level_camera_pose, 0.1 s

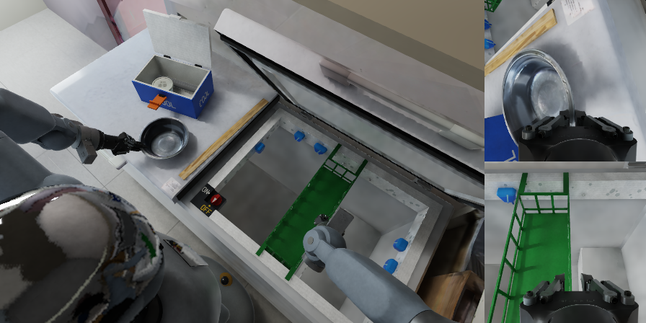R 308 887 249, 37 82 45, 77 0 -63, 24. L -373 844 518, 56 77 32, -67 64 -38, 9. Camera 883, 0 88 48, 100 0 0
R577722312537582545577500437024 L407711380556577532433564462009

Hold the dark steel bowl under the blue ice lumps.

L407706377556576532434564462000
